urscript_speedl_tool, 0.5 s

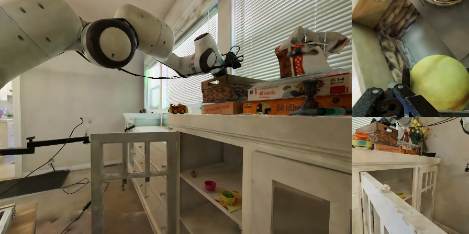R 305 -125 820, 56 60 57, -4 70 -71, 62. Camera 394, 0 3 100, 100 0 0

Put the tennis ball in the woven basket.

speedl(in_tool([-0.001, 0.000, 0.000, 0.01, 0.01, 0.00]), a=5)
rq_move(192)
